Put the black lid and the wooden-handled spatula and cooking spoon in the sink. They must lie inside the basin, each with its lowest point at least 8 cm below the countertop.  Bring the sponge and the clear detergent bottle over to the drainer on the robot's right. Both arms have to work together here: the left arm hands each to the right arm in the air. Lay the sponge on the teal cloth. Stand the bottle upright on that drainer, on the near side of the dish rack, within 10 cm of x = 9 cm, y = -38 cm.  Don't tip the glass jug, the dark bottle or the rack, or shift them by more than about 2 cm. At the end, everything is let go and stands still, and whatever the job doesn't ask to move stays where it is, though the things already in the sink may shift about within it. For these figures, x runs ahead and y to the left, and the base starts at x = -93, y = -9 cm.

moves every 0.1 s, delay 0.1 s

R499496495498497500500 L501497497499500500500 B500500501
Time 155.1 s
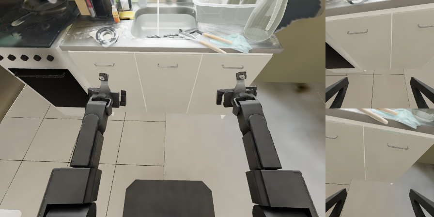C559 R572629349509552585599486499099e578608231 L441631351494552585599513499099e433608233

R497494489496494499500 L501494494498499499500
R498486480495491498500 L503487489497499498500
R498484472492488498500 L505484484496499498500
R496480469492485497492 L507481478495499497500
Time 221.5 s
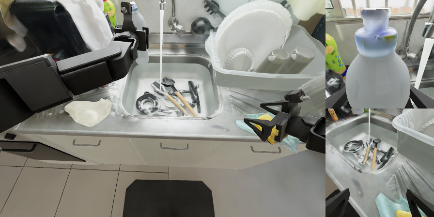C560 R569605308444549567578504562090e642547223 L478580382522519596597502477063e409554295

R475499514505496505500 L509509479498512499490
R473499515506494504500 L513509477498515499490
R477498516505496504500 L508509480498511500490
R475499514504496504505 L507509481498511500490
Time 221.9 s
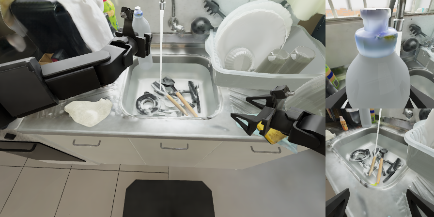C560 R558603312436541565573504569091e637559227 L482581374540520590591502459063e403552291

R472498516505495504505 L512508479498515500490
R476498515505496505500e485526511 L508507483498510500490e491502491
R474498514505496505500e483525512 L506505485499510500490e491502491
R474499517505495505500 L511503481499514498490
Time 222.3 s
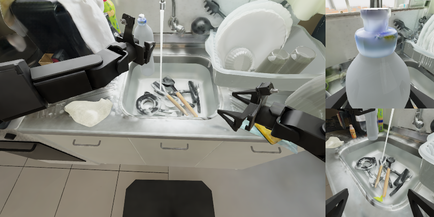C560 R549603315430534563568504573094e633566231 L487583368554521581583503444063e399550289

R477497517505496504500 L505505486498509499490
R476498517505496504500 L504506486498510500490
R471499516505495505500 L510505481499514500490
R474498515504496504500 L505503489499509500490
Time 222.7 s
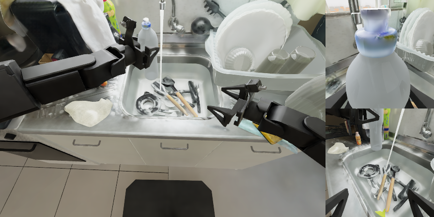C560 R539601320424524560562503578094e628573236 L491583360569521569570501429063e397549287

R473497515504496504500 L504500490500510500490
R471498516506494504500 L507500486500514500490
R475499516504496504500 L503501492500509501490
R473499516503496503500 L502502493500509501490
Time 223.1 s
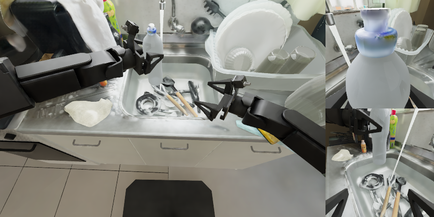C560 R527600325418515555556501583094e620579244 L495583353581521555556501417063e395546287

R471500517504496503500 L507502488500513500490
R474498517503497503500e477514519 L504502493500509500490e501500501
R472499516501498502500 L507502492500509501490e503502502
R472501520 L515503484499513500490
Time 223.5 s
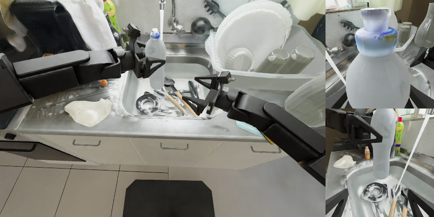C560 R518599329415511552553500585094e613584250 L498584347589523539540502408063e396545288

R477499520501500500500 L514502489499509499490
R480498515 L520500492499507499490
R486502512 L524499490500507499490
R485502512 L526499488500508499490
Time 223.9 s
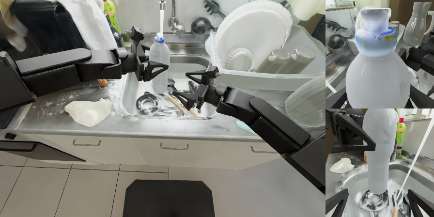C560 R512599333415510552553500585094e608586254 L503584344592522531532502405063e397545290

R485499511 L522500489499507499490
R488499510 L517500493500505500490
R491500509 L514499496
R492500507 L513499496499502499490
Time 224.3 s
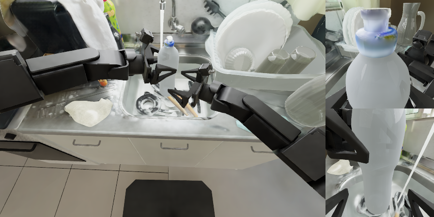C560 R509599336415510552552500585094e605588257 L508584340594522525525502403063e400546292

R492500507 L513499495499503499490
R492500507 L513499495499503499490
R492499508 L513499495500503499490
R492499507 L513498495500503499490
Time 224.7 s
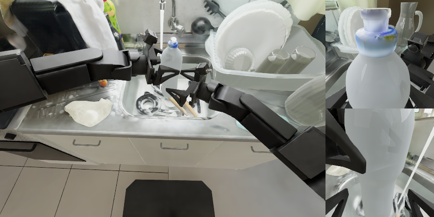C560 R507599336415510552552500585094e603588258 L510584338595522522523502403063e402546293

R493499506 L511499496
R494499505 L509498498
R496500505 L507498499
R496500505 L506499499
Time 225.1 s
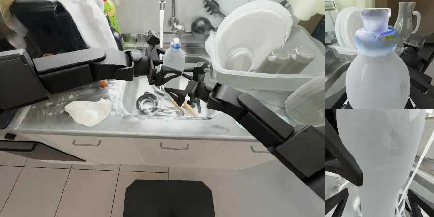C560 R506599337415510552553501585094e602588259 L512584338595522521521502402063e403546293

R496499504 L506499499
R496499504 L505499499
R497498503 L502500500
R499500502
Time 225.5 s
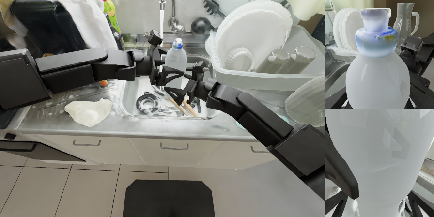C560 R506599338415510552552500585094e602588259 L513583337596522520520502402063e403546294

hold
hold
hold
hold
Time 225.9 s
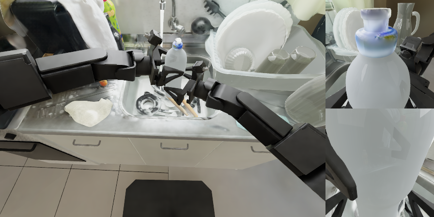C560 R506599338415510552552500585094e602588260 L513584337595522520521502402063e403547294

R499499500501500500460
R500499500501500500460
R500499500500500501460
R500499500500500501460
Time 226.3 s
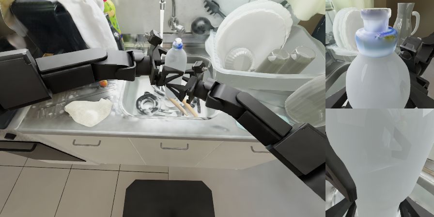C560 R506599338415511552553499585058e602588260 L513584337595522520520502402063e403547294

R500500500500500500460
R500500500500500500460
R500499500500500500460
L500499500500500500524
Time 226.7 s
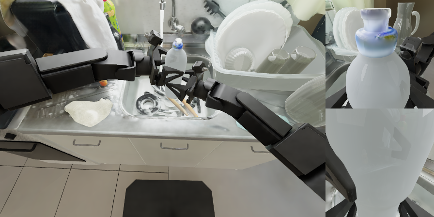C560 R506599338415511552553499585058e602588260 L513584337595522520520502402063e403547294

L500499500500500500524
L500500500500500500522
L500500499500500500505
hold
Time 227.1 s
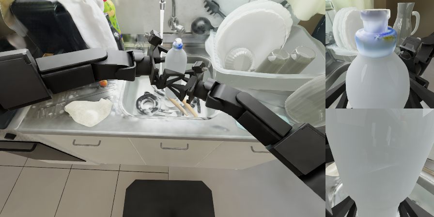C560 R506600338416511552553499585058e602588260 L513584337595522520520502402085e403547294

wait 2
R509499502 L498499499
R518499504 L496498499
R532500507500502500490 L493497499
R546501511500505499490 L491497498
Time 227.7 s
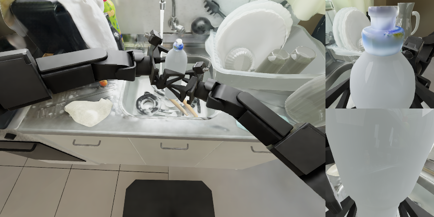C560 R508599337414510550551500586058e604587259 L513584337595522520520502402085e403546294

R544501510500505499490 L489497498
R541503503499507499490 L486497499
R541503498499510499490 L486496498
R543503493499511500490 L486494498
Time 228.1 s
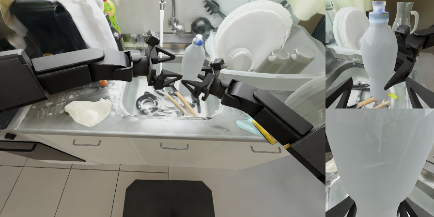C560 R524599341420511559559498580058e611583254 L510584336595523520520502402085e401546292

R540501488500510500490 L485493498
R539498490500510501490 L484493498
R538497490500510500490 L483492498
R540498490500510500490e516495468 L482491498
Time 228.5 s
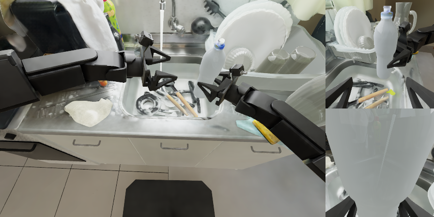C560 R540600338431511571571499570058e618582242 L505583335595523519520501402085e397544290

R540497489501510500490e515495468 L482490498
R539498490501511500490 L483489499
R539498490500510499490 L483489499
R539497490500510500490 L483489499
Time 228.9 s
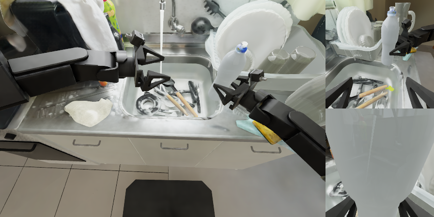C560 R552600336440510580580499560058e622580233 L501582334595524519520501402085e394542288

R539497490500510500490 L484489499
R539498490500510499490 L485489500
R539498490500510499490 L486489500e490497490
R538497490500510500490 L487490500e490497490
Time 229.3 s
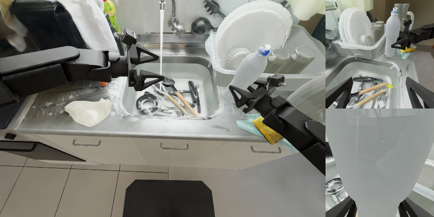C560 R567600333453510587588499548058e626577226 L497579333595523519519501402085e391541285

R531504491500508500490 L488492500
R523510492500506499490 L489500496
R519513494500505499490 L491500496
R519513496499504499490 L492500497
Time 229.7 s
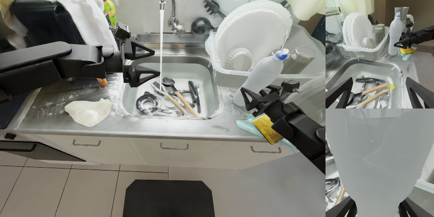C560 R575602330460508591591500540058e627575221 L494577334595522520520502402085e389540284

R518513497499504499490 L493500497
R512512497499503499490e497503493 L493500497
R508512497 L493500497
R505512498 L493500498
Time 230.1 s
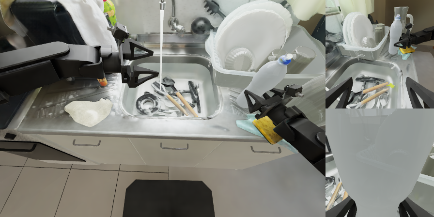C560 R579605330463509592593499537058e627576219 L493577333595523520520502402085e389539283

R503512497 L493500498
R503512497 L493500498
R502511497 L493499498
R501510497 L494499498
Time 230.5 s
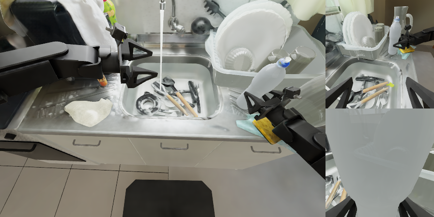C560 R580608330463509593593499537058e626577219 L493577333595523520520502402085e388539283

R500506498 L495499498
R500504498 L496500498
R500503497 L495500499
R501504497 L496500499
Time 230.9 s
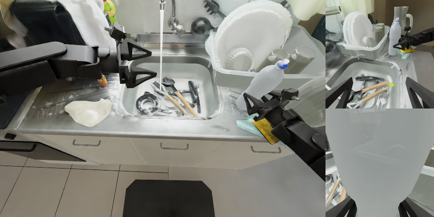C560 R580609330464509593593500537058e626577219 L492577333595523520520502402085e388539282

R501503498 L498500499
R501503498
R501502498
R500501498
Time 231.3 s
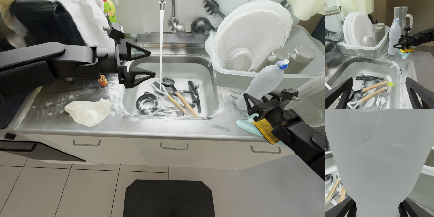C560 R580609330464509593593499537058e626577219 L492576333595523520520502402085e387539282

hold
hold
hold
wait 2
R500500500500500500534
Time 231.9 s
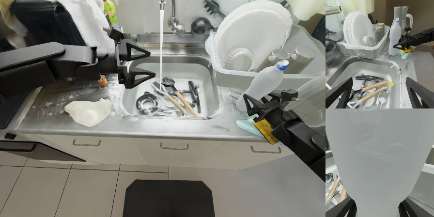C560 R580610330464510593593499537058e626577219 L491577333595523520520502402085e387539282

R500500500500500500534
R500500500500500500530
R500499500500500500510
hold
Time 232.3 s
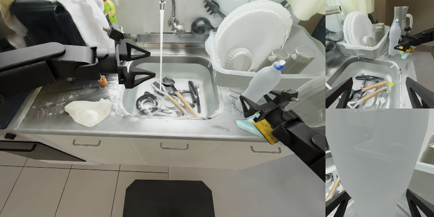C560 R580610330464510593593499537090e626577218 L491577332595523520520502402085e387539282

hold
hold
R504499491
R508499482
R512496471
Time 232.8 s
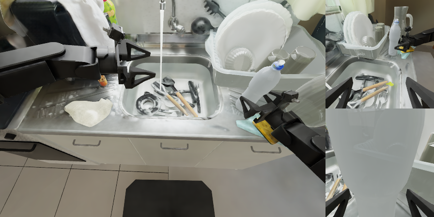C560 R580611326464510593593500537090e627575216 L491577332595523520520502402085e387539282

R517488469
R516485472
R513473474
R511460475
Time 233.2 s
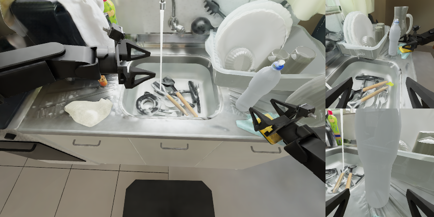C560 R586608314465511593594500535090e631567207 L491577332595523520520502402085e387539282

R506457481
R502463489502498499500
R498478495
R499489498e501495497
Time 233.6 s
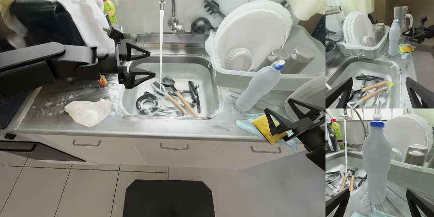C560 R588596308464510593593499536090e636558202 L491577332595523520520502402085e387539282

R499494501e500500498
R501495501
R499498500
R499498500
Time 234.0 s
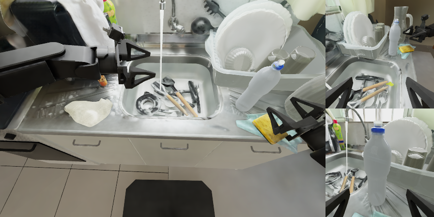C560 R588595309464510593593498537090e636556202 L491577332595523520520502402085e387539282

R499497500
R499498500
R499498500
hold
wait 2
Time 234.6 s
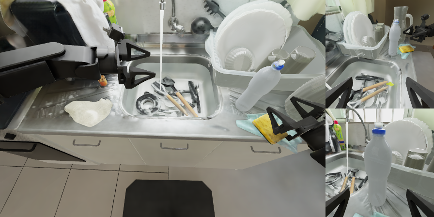C560 R588595309463510593593498537090e636556201 L491577332595523520520502402085e387539282

hold
hold
hold
hold
